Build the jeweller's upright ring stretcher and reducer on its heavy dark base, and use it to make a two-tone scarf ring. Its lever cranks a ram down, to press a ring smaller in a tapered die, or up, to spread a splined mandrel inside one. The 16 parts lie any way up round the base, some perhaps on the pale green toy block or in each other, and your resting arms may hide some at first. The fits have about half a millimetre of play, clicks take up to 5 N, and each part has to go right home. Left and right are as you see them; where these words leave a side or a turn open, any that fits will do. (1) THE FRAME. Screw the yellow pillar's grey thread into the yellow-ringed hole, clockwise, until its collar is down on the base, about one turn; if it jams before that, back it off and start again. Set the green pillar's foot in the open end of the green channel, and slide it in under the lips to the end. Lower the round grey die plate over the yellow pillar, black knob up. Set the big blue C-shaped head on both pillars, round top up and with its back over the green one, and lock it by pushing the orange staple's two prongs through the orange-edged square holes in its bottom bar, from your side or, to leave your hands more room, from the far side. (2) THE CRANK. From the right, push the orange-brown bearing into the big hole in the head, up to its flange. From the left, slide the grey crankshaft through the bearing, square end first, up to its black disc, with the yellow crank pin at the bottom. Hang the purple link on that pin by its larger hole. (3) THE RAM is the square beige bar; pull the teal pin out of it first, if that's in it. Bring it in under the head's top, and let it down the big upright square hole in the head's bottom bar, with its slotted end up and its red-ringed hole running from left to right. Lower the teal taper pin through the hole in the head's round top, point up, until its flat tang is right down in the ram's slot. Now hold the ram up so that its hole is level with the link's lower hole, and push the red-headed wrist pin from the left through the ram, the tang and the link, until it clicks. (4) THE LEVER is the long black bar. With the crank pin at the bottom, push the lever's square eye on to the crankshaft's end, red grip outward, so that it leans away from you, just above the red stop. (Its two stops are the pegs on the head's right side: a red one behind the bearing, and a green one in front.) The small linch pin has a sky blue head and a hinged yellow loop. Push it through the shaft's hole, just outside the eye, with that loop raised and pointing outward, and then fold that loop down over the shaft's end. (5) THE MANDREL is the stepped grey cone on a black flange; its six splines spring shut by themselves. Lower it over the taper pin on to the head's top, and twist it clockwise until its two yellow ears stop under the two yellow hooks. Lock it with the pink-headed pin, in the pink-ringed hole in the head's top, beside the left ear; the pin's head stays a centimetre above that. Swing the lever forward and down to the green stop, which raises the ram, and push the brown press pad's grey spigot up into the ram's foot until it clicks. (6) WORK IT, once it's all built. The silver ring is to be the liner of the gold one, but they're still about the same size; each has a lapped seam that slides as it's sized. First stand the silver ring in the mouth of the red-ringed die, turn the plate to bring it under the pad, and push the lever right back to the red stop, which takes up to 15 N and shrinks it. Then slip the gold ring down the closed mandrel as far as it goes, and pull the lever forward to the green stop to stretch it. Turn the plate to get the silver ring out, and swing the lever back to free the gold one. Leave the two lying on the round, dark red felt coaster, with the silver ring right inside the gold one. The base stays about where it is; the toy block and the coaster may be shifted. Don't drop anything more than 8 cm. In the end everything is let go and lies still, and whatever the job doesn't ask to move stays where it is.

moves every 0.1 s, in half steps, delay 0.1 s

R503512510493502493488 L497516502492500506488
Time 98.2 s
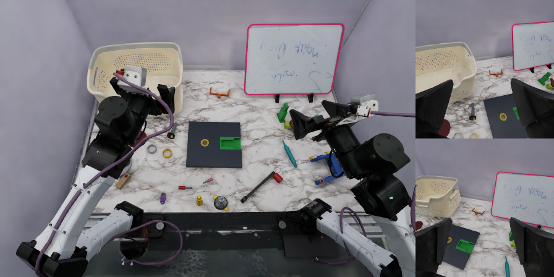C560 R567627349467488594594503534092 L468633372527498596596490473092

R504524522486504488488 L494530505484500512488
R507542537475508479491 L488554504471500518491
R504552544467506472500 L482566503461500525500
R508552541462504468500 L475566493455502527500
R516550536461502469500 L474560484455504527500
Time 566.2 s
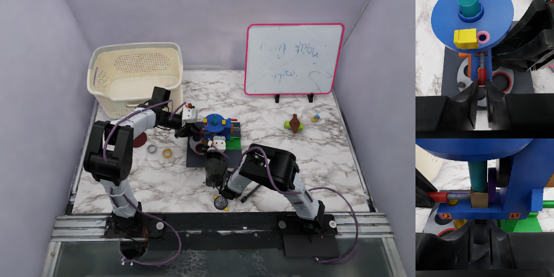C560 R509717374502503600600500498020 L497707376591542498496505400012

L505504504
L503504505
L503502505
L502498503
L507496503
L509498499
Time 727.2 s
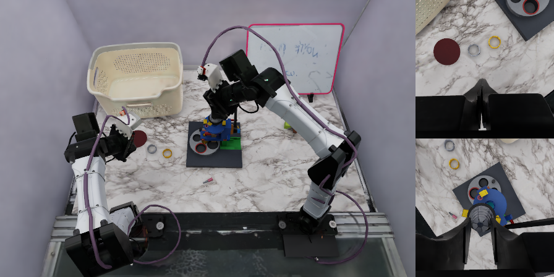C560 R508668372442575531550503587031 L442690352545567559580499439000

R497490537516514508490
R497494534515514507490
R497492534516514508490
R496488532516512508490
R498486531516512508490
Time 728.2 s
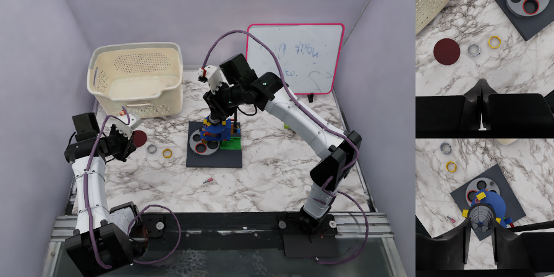C560 R508671373442574534552502586031 L442690352545567559580499439000

R499484526511510505490
R498486521510508503490
R498488514507506503490
R497490507
R498494501
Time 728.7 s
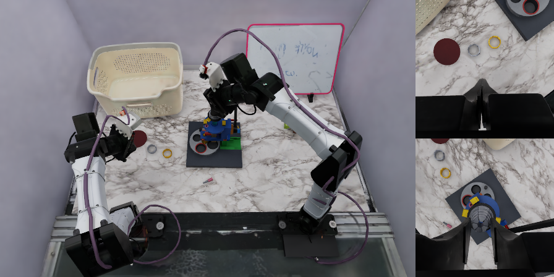C560 R508669377442571540556499583031 L442690352545567559580499439000

R499496498
R498496497
R498496497
R498498497
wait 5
R499496496
R501496494
R501496494
R502496496
R500508497
R502522499
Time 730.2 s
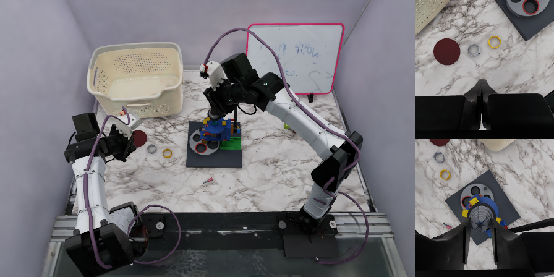C560 R508669377442571540556499583031 L442690352545567559580499439000

R502534499
R500548500
R500552503
R496550505
R496544505
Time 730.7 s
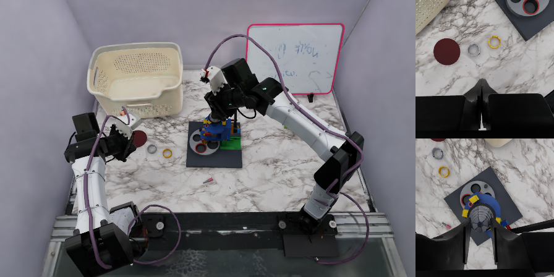C560 R509675376443572539556500583031 L442690352545567559580499439000

R495536506
R495530506
R496522505
R498524504
R500526503
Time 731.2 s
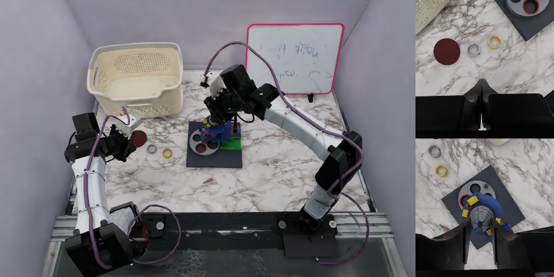C560 R508679376442571540556499583031 L442690352545567559580499439000

R500528503
R501532502
R500526500
R500520500
R500514500
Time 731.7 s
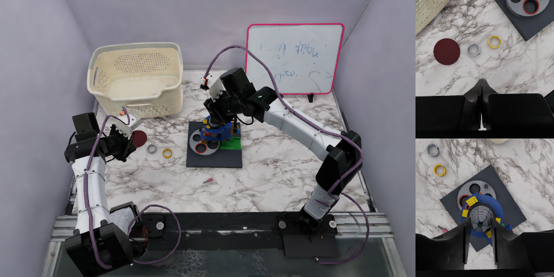C560 R508681376442571540556499583031 L442690352545567559580499439000

R501514502
R500514500
R500514500
R500514500
R502514499
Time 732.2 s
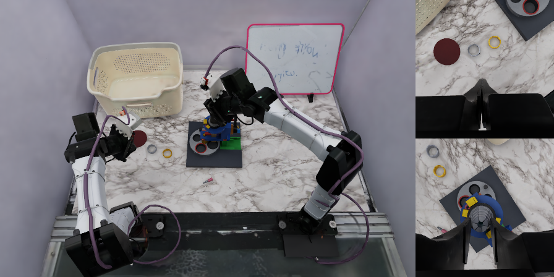C560 R508681376442570541556499583031 L442690352545567559580499439000

R502514499
R502514499
R498506501
R500506500
R500506500
R500506500
R500506500
R500506500
R500506500
R500506500
R500506500
R500504500
R500504500498514501490
R500502500500528503490
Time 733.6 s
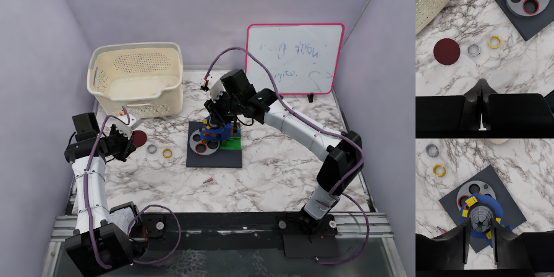C560 R508682376442570540556499583031 L442690352545567559580499439000

R502502503500540503490
R501504502501548502490
R503504500500552500490
R504504502501556502490
R504502502500556503490
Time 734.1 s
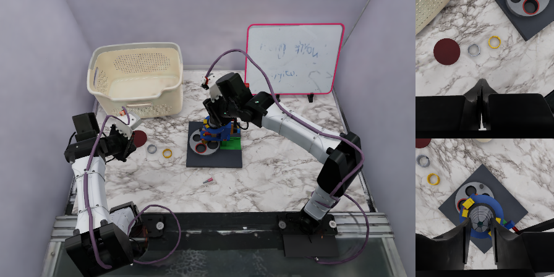C560 R508682377453570553574499567031 L442690352545567559580499439000

R504502502500556503490
R505502504500558503490
R505502504498558501490
R504502502498558501490
R504502502498558501490
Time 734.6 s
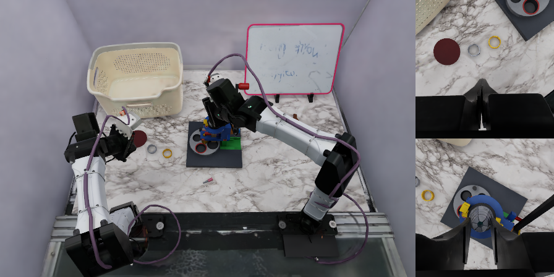C560 R509682377470570565591499543031 L442690352545567559580499439000

R504502499498558501490
R504502499498558501490
R504502499501532502490
R504502499501508502490
R504504499
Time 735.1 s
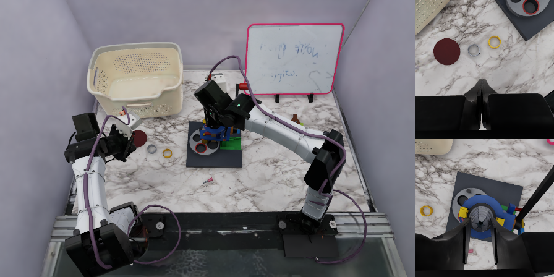C560 R509682377485571569598499522031 L442690352545567559580499439000

R504504499
R504504499
R503504498
R503504498
R502504499
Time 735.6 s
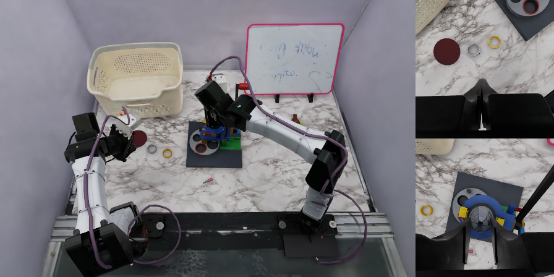C560 R509682377484570570597499523031 L442690352545567559580499439000

R503504500
hold
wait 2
R502502499500500500519
R502502499500500500519
R502502499499500498518
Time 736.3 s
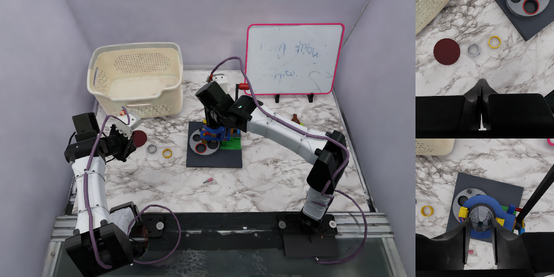C560 R508682378483569570598502522046 L442690352545567559580499439000

R506504495
R506498495
R504496499
R503494500
R500492503
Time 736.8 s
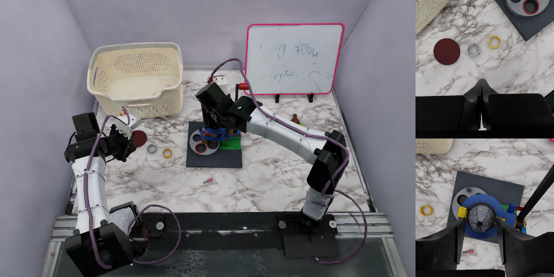C560 R509684377485571569598500522048 L442690352545567559580499439000

R497490502
R495490503
R496490505
R498492504
R498496504
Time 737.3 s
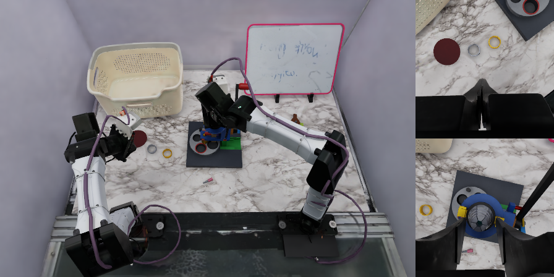C560 R509683377485571569598500522048 L442690352545567559580499439000

R498498501
hold
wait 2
R501486487 L500500500500500500540
R504472475 L500500500500500500540
R508460463 L518498504492504499533
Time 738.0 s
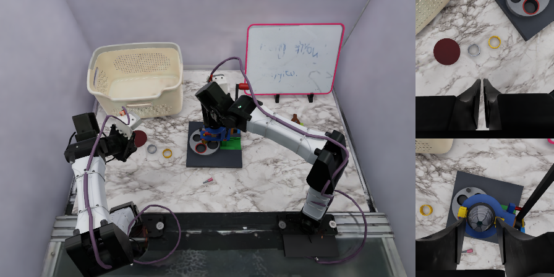C560 R509683376485571569597499523048 L442690352545567559580499439038

R509450454503498500500 L535494507483510500500
R523438446501500502500 L558492512471518504500
R538424446501502502500 L573484516461520508500
R565436468497502500500 L567488511462516512500
R587458487495500496500 L558492502464510516500
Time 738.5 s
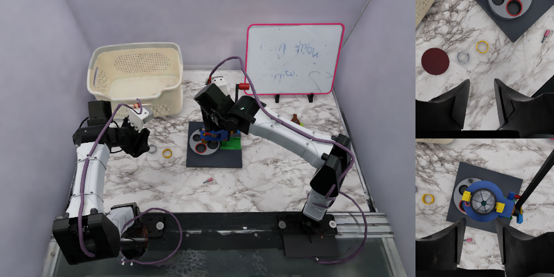C560 R511675369483572567596498526048 L454689355552575540569490428040

R604486504490496493500 L548494495470506517500
R590506505489494491500 L531492495476500515500
R586522497485488489500 L534496496477502516500
R581528489483482490500 L541498492477504519500
R588530486481480491500 L553496492476510522500
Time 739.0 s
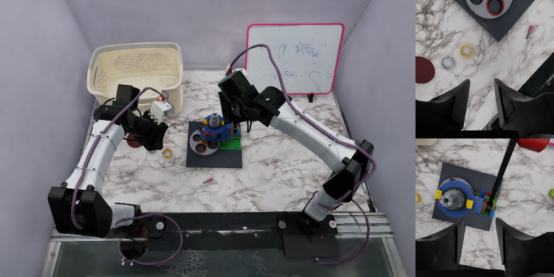C560 R526674372485575564596496527048 L464689355548584524565484425040

R575518488485484496500 L541494492483506517500
R572516483487482499500 L539496489484506519500
R571520476487478499500 L544496486485506523500
R583530472484474499500 L557496486484510526500
R564520479488480501500 L545498487486508522500
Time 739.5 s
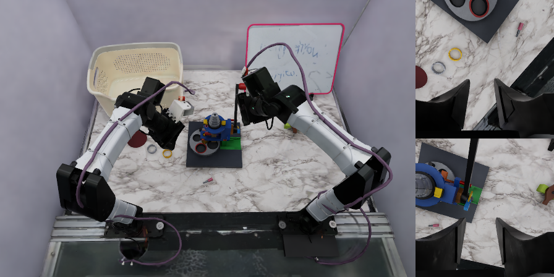C560 R543677373484581557594495533048 L476689354541591510557483420040

R560518477491478504500 L539502482489504525500
R559522470492474506500 L539502479490504527500
R572530463490472507500 L557502476492510530500
R558520471495478506500 L546502479493508525500
R550518467500474510500 L540514476494506526500
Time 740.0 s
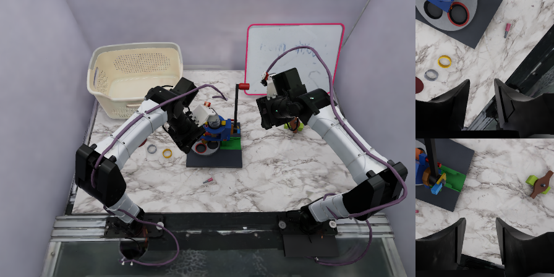C560 R560680371480583552592498539048 L489691350530595501550484415040

R547524459501470512500 L537524473498506528500
R561534451500468514500 L551532471499510533500
R548522463502474513500 L544526476501510526500
R536520462509470516500 L541526475503508525500
R530526456513468518500 L539524472506508525500
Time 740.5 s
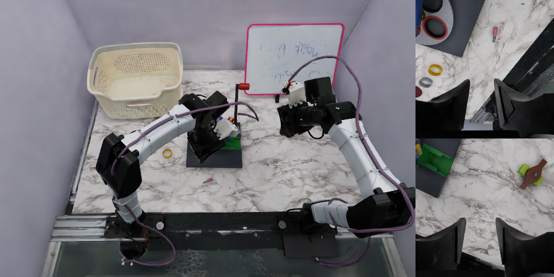C560 R573683366472582550588500548048 L499698344516599495544488411040

R541536444516466518500 L550528467509510526500
R530524456514472517500 L542524472506508523500
R514520461522468516500 L528540477507506520500
R505522462526466516500 L518548487509502516500
R507532455527468517500 L517556493512500513500
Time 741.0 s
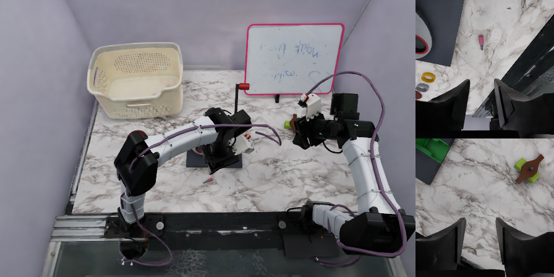C560 R583688358462575554582501557048 L507704338505600496539494408040

R501520467523474515500 L510552493508500511500
R484508484517476513500 L504554495505500511500
R473504493511480512500 L497550502506498508500
R473508493504484512500 L494548505505498506500
R477510492501490512500 L492540503505498506500
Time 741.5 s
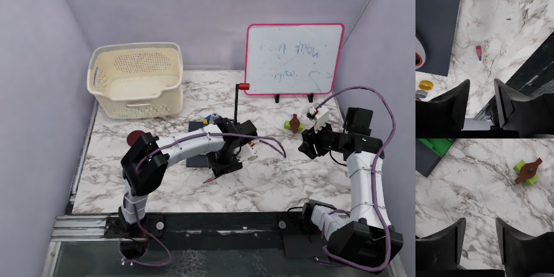C560 R586689355457569558578496562048 L510713336503600497537497407040

R479510491500492510500 L494534505505498506500
R481508491500494510500 L494530505503498505500
R488504494500496507500 L492532503505498506500
R493498497 L490532500503498508500
L490532503503498508500
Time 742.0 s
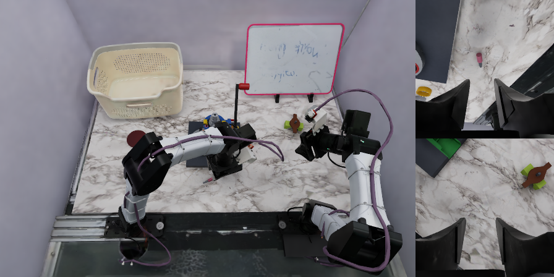C560 R583690354451566556575500566048 L510717336503600498537497407040

L491532501503498508500
L488528501503498508500
L488522501503498508500
L488516501503498508500
L488512501503498508500
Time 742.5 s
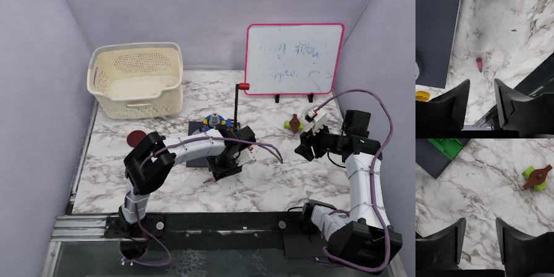C560 R583690354450566556575500566048 L510720336504600498537497407040

L487512499503498508500
L487512499503498508500
L487510499502500506500
L492506499
L494502499
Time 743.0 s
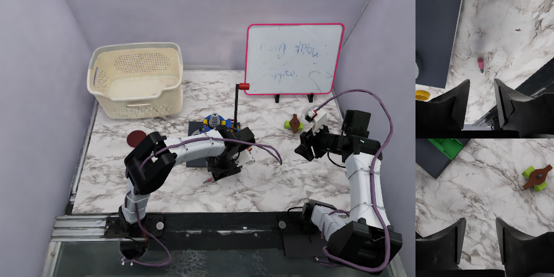C560 R583690354450566556575500566048 L509721336501600499538499407040

hold
hold
hold
hold
L498516501496498498489
L497530502493496497489
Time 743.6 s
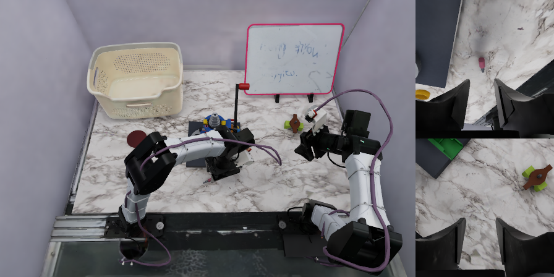C560 R583690354450566556575500566048 L509722336501600500538499407037

L497532502493496497492
L498532504492496496500
L499528506491496494500
L501526504493496493500
L502526503493498493500
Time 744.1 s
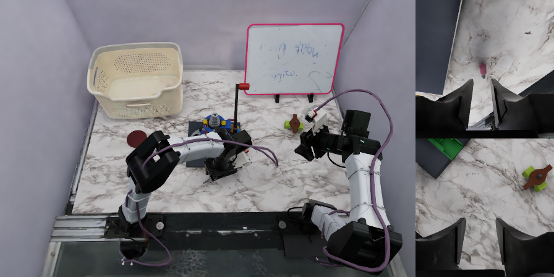C560 R583690354450566556575500566048 L507727337501600498540498408029

L503522500493498493500
L504520499493500493500
L506520501494500495500
L504520499495500496500
L504516499495500496500
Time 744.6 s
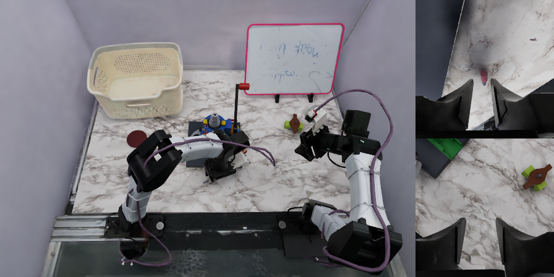C560 R583690354451566556575500566048 L507731337502600497541496409029

L502510499495500496500
L503504500495500496500
L503502500495500496500
L502502499495500496471
L502502499495500496471
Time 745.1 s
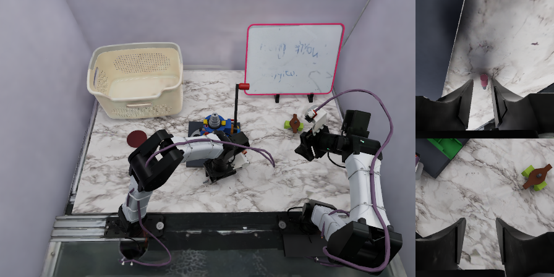C560 R583690354451566556575500566048 L507732337502600496541496409019

L502502499496500498482
L502502499497502500491
L502502499497502500491
L502502499497502500491
hold
hold
